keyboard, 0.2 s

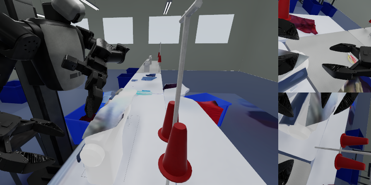R -207 256 254, 79 56 25, 31 -2 -95, 92. L -158 209 359, 14 51 -85, -65 69 32, 31. Camera 496, 0 36 93, 100 0 0

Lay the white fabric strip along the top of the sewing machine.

L> a1 r4 w5
